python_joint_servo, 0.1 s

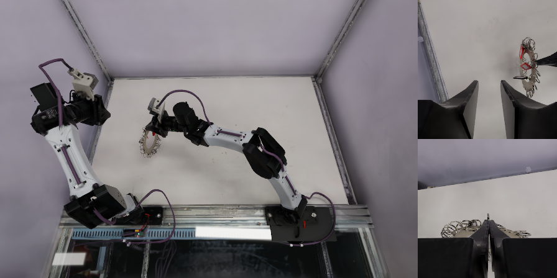R joints 55 126 96 22 -25 -2, 305 261 194, 17 98 -12, 99 -17 -1, 2. L joints 32 74 88 -62 38 34, 298 389 305, 77 -25 -58, -31 -95 0, 30. Camera -178 8 951, 49 1 -87, 0 -100 -1
right.servo_j([0.968, 2.200, 1.681, 0.391, -0.433, -0.038])
right.gripper.move(0.002)
left.servo_j([0.556, 1.292, 1.533, -1.083, 0.665, 0.597])
left.gripper.move(0.030)

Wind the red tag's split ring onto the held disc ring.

right.servo_j([0.967, 2.193, 1.664, 0.396, -0.433, -0.035])
right.gripper.move(0.000)
left.servo_j([0.556, 1.289, 1.533, -1.082, 0.669, 0.594])
left.gripper.move(0.029)
